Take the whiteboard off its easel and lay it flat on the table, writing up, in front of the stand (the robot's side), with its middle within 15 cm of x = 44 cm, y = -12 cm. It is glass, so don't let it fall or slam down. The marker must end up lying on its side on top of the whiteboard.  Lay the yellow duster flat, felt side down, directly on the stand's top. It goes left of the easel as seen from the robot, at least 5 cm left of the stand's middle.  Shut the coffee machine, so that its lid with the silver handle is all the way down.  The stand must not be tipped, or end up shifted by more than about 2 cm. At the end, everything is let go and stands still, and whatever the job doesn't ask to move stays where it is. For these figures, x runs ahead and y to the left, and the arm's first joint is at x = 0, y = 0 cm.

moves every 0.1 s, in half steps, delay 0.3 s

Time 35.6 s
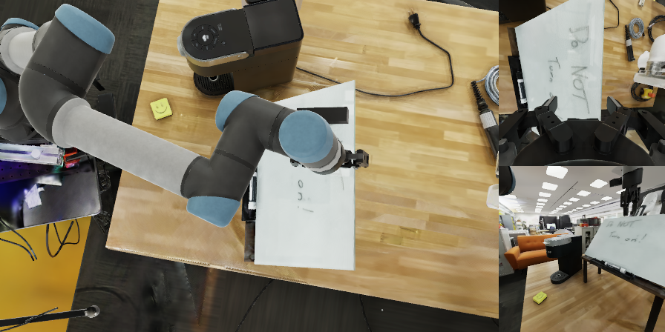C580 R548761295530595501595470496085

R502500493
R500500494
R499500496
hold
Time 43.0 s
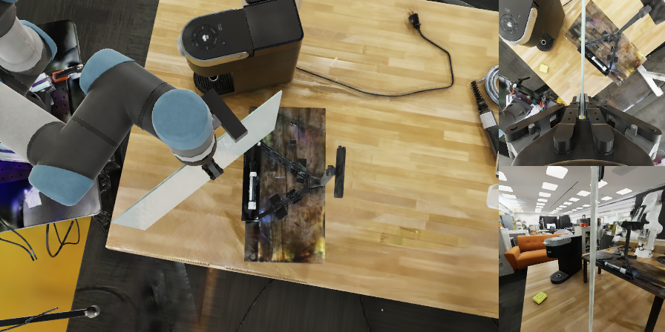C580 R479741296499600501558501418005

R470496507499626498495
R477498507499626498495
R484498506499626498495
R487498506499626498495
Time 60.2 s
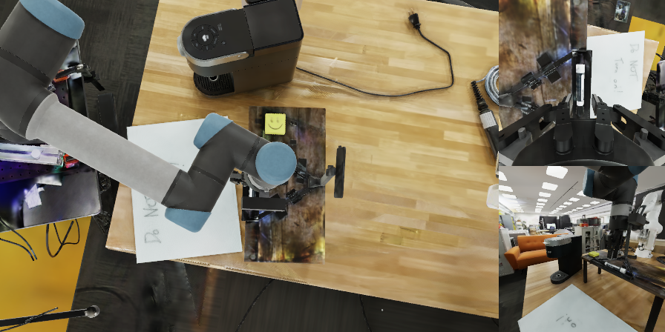C580 R505807292486599501401486503034

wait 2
R501516502
R501532502
R501546502
R501554502
R500550503
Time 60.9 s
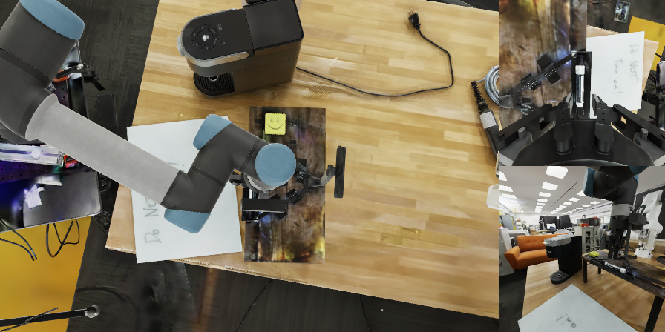C580 R505808292486599501401486503034

R500544503
R500532503
R498522504
R498514504500500500466
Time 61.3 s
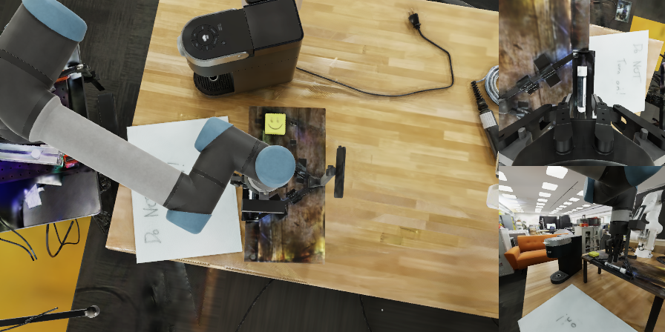C580 R506813292486599500401486503034

R497510503500500500466
R498508504500500500466
R498506504
R500504503500500500481
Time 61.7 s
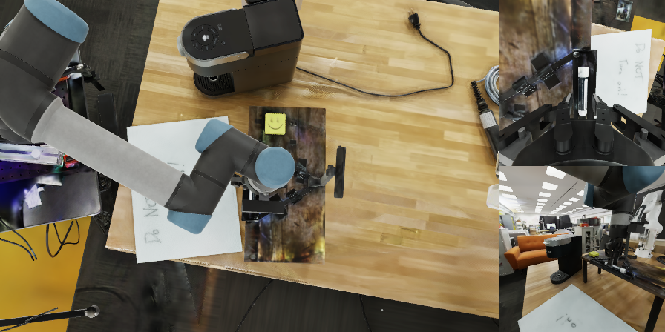C580 R506816292486599500401486503034

R500504503501500502484
R498502501501500502484
R497502503501500502484
R498504501
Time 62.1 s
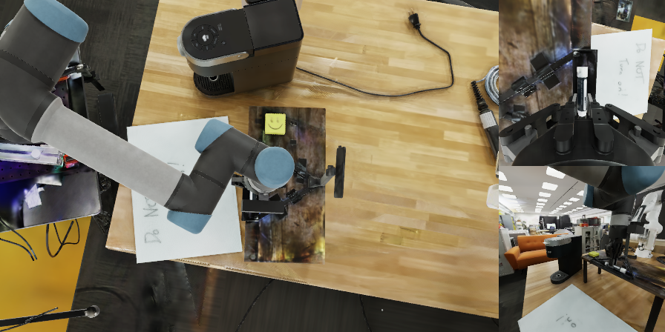C580 R506816292487599500401487503016

R500504503
R500504503
R500504503
R500504503
R500504503
R500504503
R498480501
R497458503
R459454501500500497490
R422454498500500494490
R377474494499500490490
R343496492500500487490
R330536492498500486490
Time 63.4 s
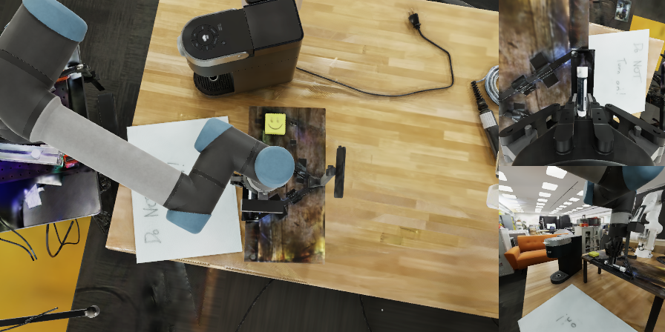C580 R504813292486599501401486503016

R328570492500500484490
R353614494498500486490
R378648496500500487490
R408674497500500487490
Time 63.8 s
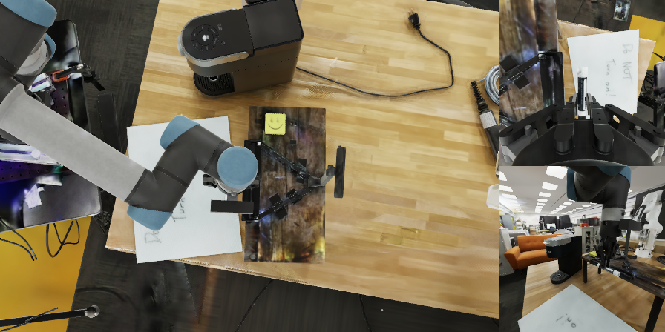C580 R488813291490600501401490503016

R429692497499500490490
R446694499499500490490
R455692499501500492490
R469666500500500494490
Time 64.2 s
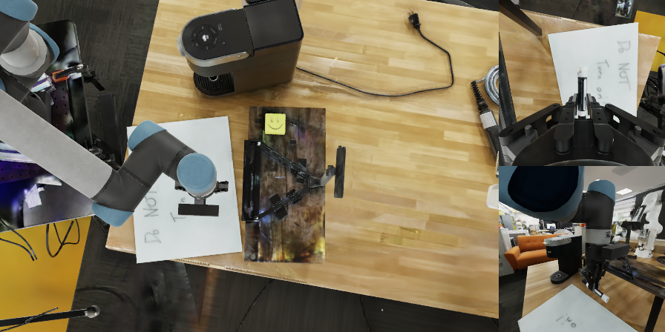C580 R471833290496600500400496503016

R477640501
R487602500
R493572501
R497544500
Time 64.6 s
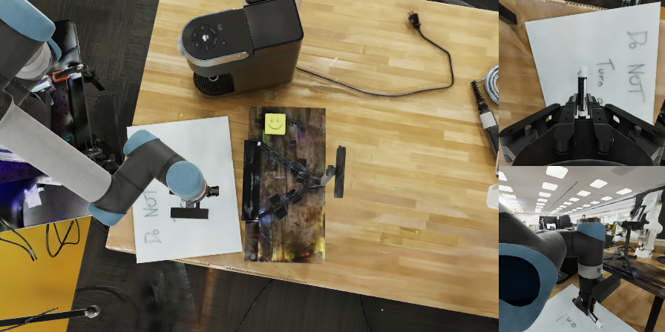C580 R467855290499600500400499503016

R497526500
R499514498500500500522
R499508498500500500522
R500504500500500500522
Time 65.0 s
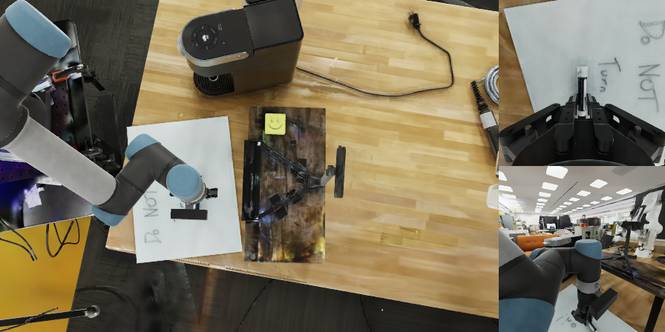C580 R466863290500600500400500503016

R500502500500500500522
R500500500500500500515
hold
hold
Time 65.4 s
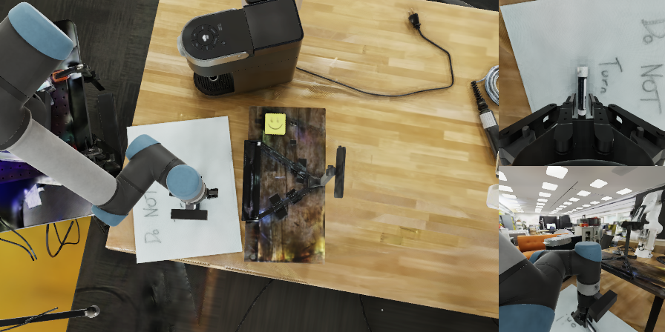C580 R466864290500600500400500503037

hold
R500480500
R500460500
R496422498500500500514
R493388498500500500514
R486360496499500498537
R480342496499500498537
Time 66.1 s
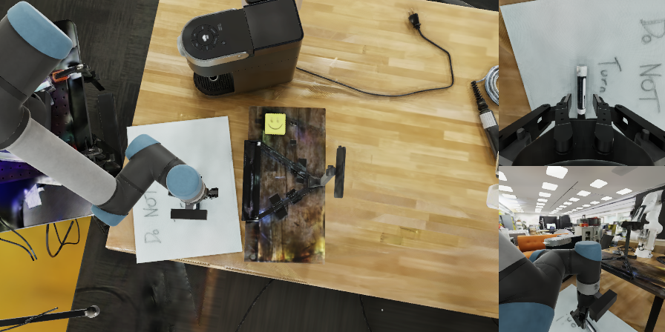C580 R465862291499600500400499503038

R480356496499500498534
R483376496499500498533
R489412496499500498519
R495442497499500498510
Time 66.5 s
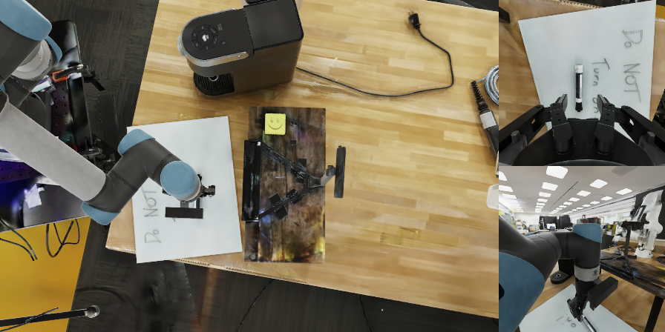C580 R464848290499600500400499503059

R499464496
R502478496
R503486497
R503494497
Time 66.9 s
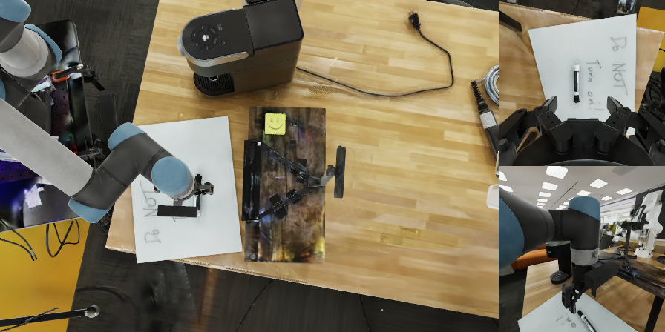C580 R462837290499600500400499503085

hold
hold
R500506500
R500506500
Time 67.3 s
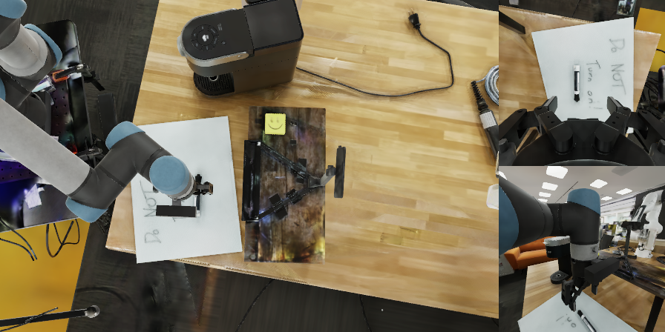C580 R462834290500600500400500503085

R500506500
R498506501
R498506501
R497504503
